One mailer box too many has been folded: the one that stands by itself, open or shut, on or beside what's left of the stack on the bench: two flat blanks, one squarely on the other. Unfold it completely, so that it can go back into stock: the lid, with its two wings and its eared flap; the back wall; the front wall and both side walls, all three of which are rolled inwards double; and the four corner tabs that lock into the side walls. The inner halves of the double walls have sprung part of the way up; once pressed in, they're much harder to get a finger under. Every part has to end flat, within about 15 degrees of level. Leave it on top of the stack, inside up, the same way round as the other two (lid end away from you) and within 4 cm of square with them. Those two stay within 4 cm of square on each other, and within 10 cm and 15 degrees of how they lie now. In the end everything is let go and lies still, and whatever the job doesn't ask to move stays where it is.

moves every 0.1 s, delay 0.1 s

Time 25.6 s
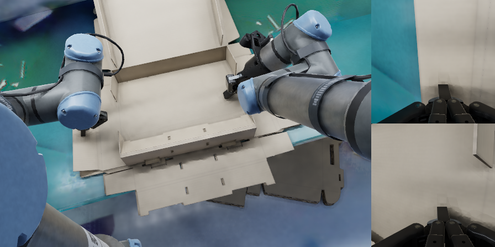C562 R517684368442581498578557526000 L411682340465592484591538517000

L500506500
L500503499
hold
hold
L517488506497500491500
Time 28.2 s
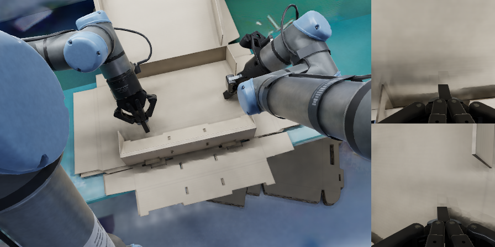C562 R517685368442581498578557526000 L461680340528581449594486529000

L503504485
L504501481
L505493477501500501500
L505486476502500501500
L506483471504500501500
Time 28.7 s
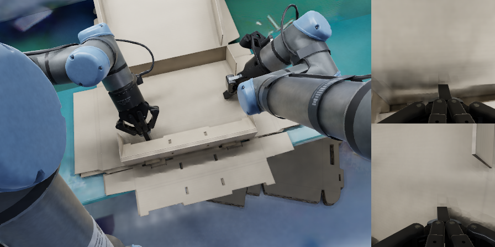C562 R517685368442581498578557526000 L462683332529581448594486530000

L506484468506500501500
L508489465508500501500
L508493464509500502500
L508499463508500502500
L508501463508500502500
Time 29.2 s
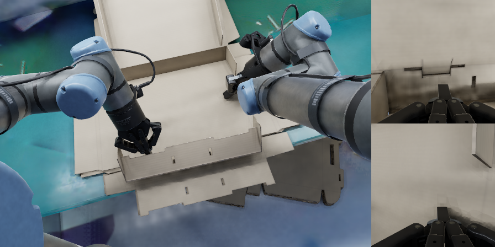C562 R517685368442581498578557526000 L465677317527586456595484528000

L508505464508500502500
L508506464508500502500
L507509465508500502500
L506510466508500501500
L506511470507500501500
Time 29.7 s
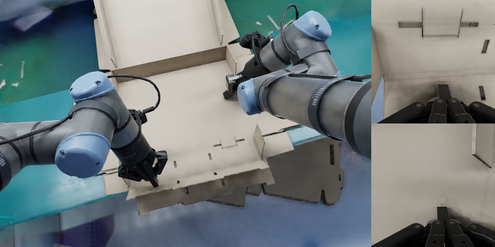C562 R517685368442581498578557526000 L469679301524591468595484526000

L506511474506500501500
L504510485504500501500
L501509493
L499506499
L500503499
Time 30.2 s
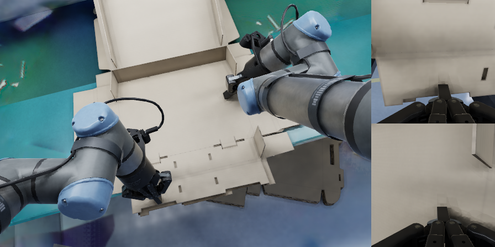C562 R517685368442581498578557526000 L471684291523594476595483525000

hold
hold
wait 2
L499488519503500501500
L498476539507500502500
R500501500 L496477554511500502500
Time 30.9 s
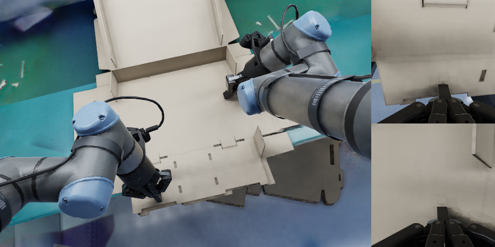C562 R517685368442581498578557526000 L470682295523595478595483525000

L495487555512500502500
L494495558512500503500
L493496560512500503500
L493498560512500503500
L492499560512500502500
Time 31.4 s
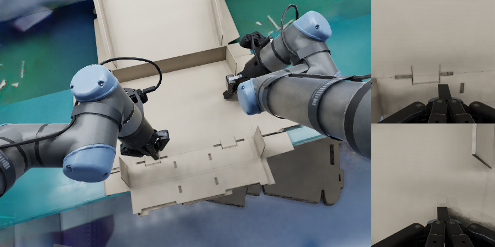C562 R517685368441581498578557526000 L468676321519598496596483521000

L492498561513500503500
L492498561513500503500
L493498561513500503500
L493499560512500503500
L493498560512500503500
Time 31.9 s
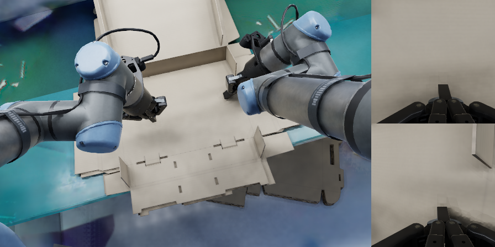C562 R517685368441581498578557526000 L465676349514598517597483518000

L492498560512500503500
L493498561512500502500
L492498560512500502500
L495499538508500502500
L497500515504500501500
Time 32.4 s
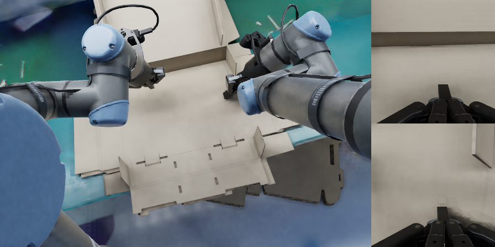C562 R517685368441581498578557526000 L462675377511593535598483514000

hold
hold
hold
hold
L496502516
L492503533
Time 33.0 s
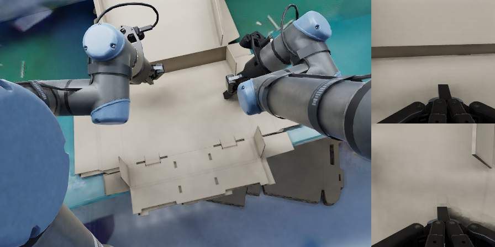C562 R517685368441581498578557526000 L462675379510592537598483514000

L492503536
L494503525
L497503516
L497502515
L497502513
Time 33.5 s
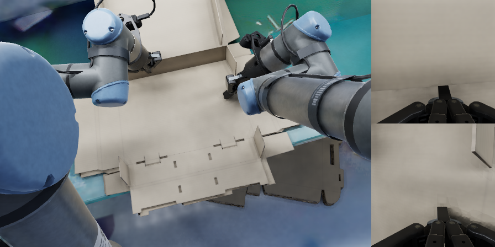C562 R517685368441581498578557526000 L459676391510592537598483514000

L497502513
L497502513
L497502514
L497504515
L497506517
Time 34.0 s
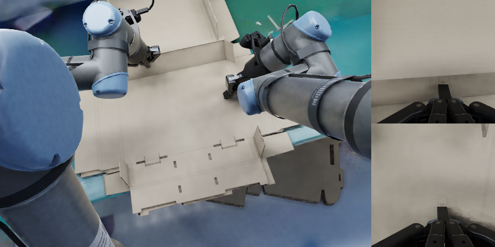C562 R517685368441581498578557526000 L458677397510592537598483514000

L496509521
L494512525
L493513526
L494513525
L496512516
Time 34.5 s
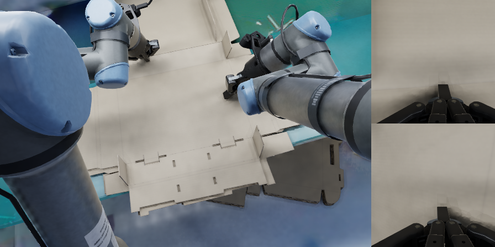C562 R517685368441581498578557526000 L456681407510592537598483514000

L498511507
L500506500
L500504499
L500502499
L500502499
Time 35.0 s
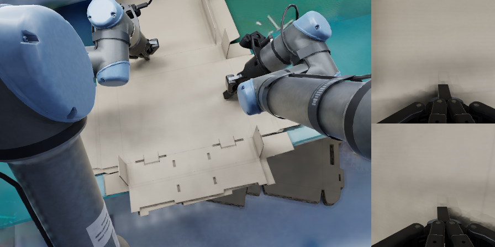C562 R517685368441581498578557526000 L455684410510592537598483514000

L500502499
L500502499
L500502499
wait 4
R490485508504503491500 L497492497498499501500
R481468516508506482500 L493484493497499502500
R475463532510507478500 L489477491497499502500
R478472543510505480500 L487476492498500502500
R481483552509504481500 L485481490498500500500
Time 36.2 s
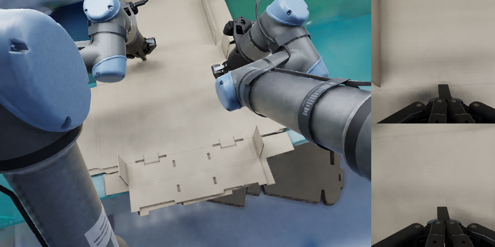C562 R511676376460591509590537525000 L453680407508594533598486516000

R482488554509504481500 L484485489498501499500
R487492557507503488500 L483488488499501498500
R490496558505501494500 L482489487499501498500
R500500554503500500500 L479491487499500498500
R506502551502500502500 L477492487498500498500
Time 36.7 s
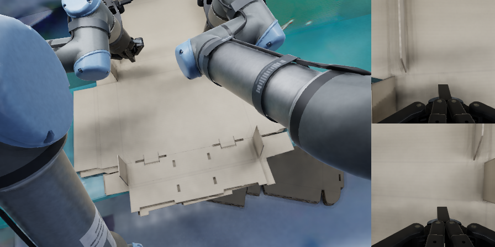C562 R505673401480596521596515524000 L445675401510595529598485515000

R522503534 L469496489
R533503521 L462498491
R541505509 L459503493
R539506509 L461504494
R535511508 L465509494
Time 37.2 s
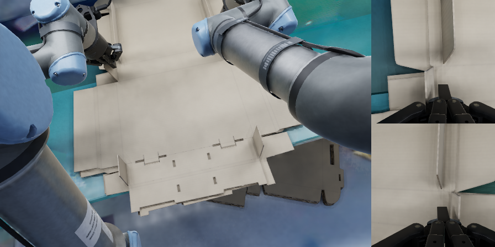C562 R517675414478595522596517524000 L429675396512596527597483516000

R533514508 L467511494
R527519506 L473516496
R522521505 L476519497
R511517503 L487515499
R504511501 L494510500
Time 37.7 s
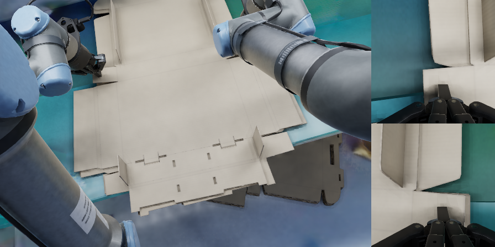C562 R530683416478595522596517524000 L416683393512595527597483516000

R499504500 L500503501
hold
L500498501
L500498501
L500498502
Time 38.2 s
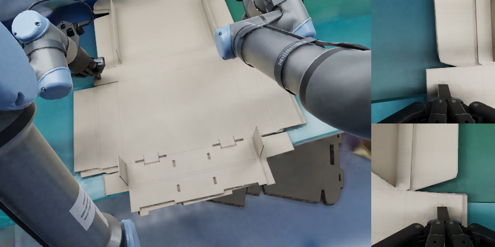C562 R531685416478595522596517524000 L416685393512595527597483516000

L500498501
L500498501
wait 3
R487486492503500499500 L517487499503500502500
R473472483506501498500 L534475497505499504500
R458468481507501498500 L549471500506499504500
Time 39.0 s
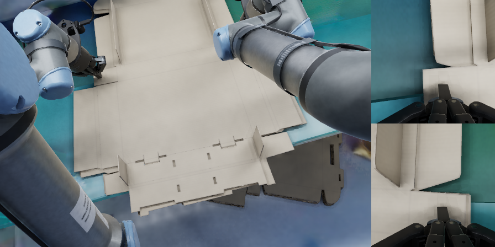C562 R528682415479595524596516524000 L419682393510595530598484515000

R453474485506501500500 L551478505505499503500
R449484493506500501500 L551486513505500502500
R450487498506500501500 L549488519506500501500
R462494519505500501500 L529495532505500500500
R474500537503499501500 L511500543503500500500
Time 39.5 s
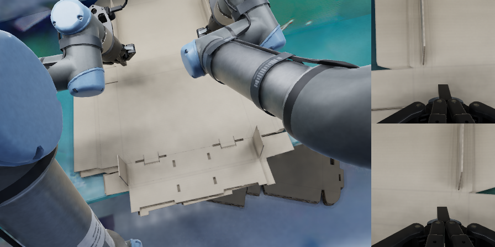C562 R506672411479592533596513525000 L441673398507592539598487514000

R485505552502499502500 L494504553502500500500
R489506555 L491506555502501499500
R490507557501500502500 L488507557502501499500
R490507557501500501500 L487507557502501499500
R501508547501500501500 L481506545
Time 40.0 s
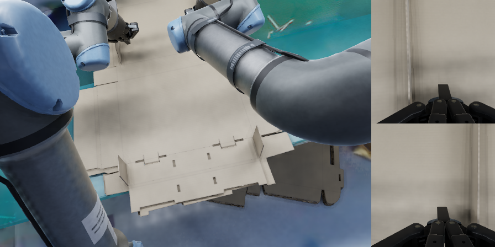C562 R498673435476590536595515526000 L440674422508590543598485513000

R513507536501500501500 L475507532501500499500
R530508521 L466507511
R539507514 L461507499
R541511508 L460510491
R538514507 L462512493
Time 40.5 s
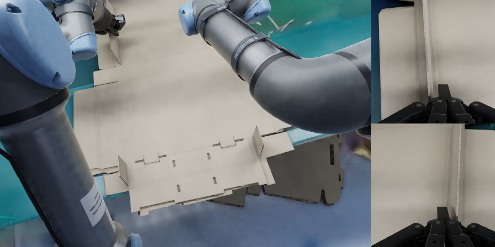C562 R508676448475589538595516527000 L427676432509590544598484512000

R531520506 L468516493
R529521505 L470519493
R517517503 L483515495
R508511501 L492511498
R501508500 L500507499
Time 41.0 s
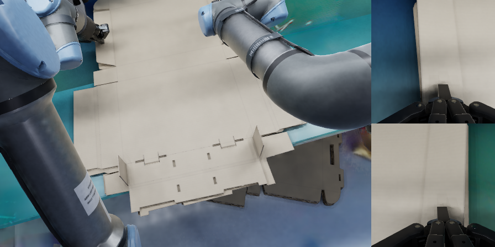C562 R519682451475589538595516527000 L414682429509589544598484512000

R501507500 L500508499
R501505500 L500506499
R501503499 L500504499
R502503499 L500502499
R502502499 L500502499
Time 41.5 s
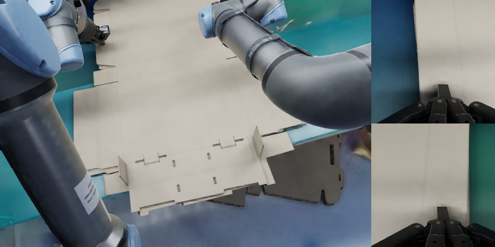C562 R519684451475589538595516527000 L414683429509589544598484512000

L500502499
L500502499
L500502499
hold
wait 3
R501488480492500498500 L506488481492500498500
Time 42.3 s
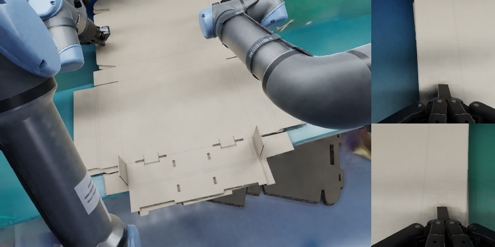C562 R520684450475589537595516526000 L415684429509589544598484512000

R503475460484500496500 L513476462484500497500
R501470444484500496500 L520472448484500497500
R498477442489500498500 L524479448490500498500
R497487439494500499500 L526489446495500499500
R496490438496500499500 L527492445496500500500
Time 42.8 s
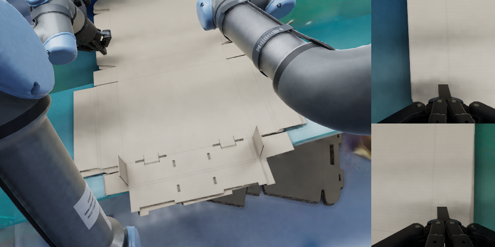C562 R521678433479595521596516524000 L420677413512595527597483515000

R495492437497500499500 L528494444496500501500
R495493438497500498500 L528493445497500500500
R496493438497500498500 L528494445497500500500
R496493438497500498500 L528494445497500500500
R496493437497500499500 L528494445496500500500
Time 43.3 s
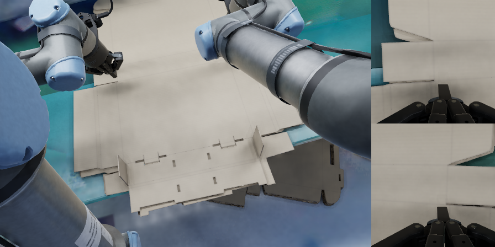C562 R519675401482597514596515522000 L434675384512597520597484517000

R496493438497500499500 L528494444496500500500
R496493438497500499500 L528495444496500500500
R496493438497500499500 L528495444497500500500
R496494437497500499500 L527495444497500500500
R497495438497500499500 L527495445497500500500
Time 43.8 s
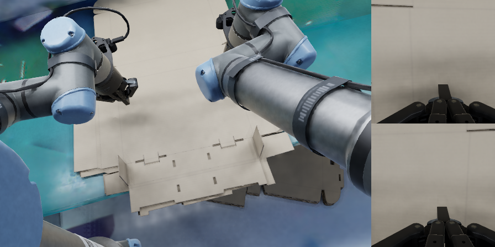C562 R518673372484598508597514521000 L447673358512598514597485518000

R501496438 L523497443
R505498438 L520499442499500499500
R509500439500500502500 L516500440
R510501439 L515501440500500498500
R512501441500500503500 L513502441
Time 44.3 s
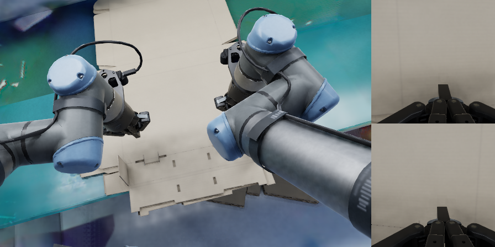C562 R520673343484599505597515521000 L456673331513599511597485518000

R513501443 L511502442501500498500
R524502467 L493502458
R533502489 L475502474
R541504507 L460504489
R542505508 L458506491
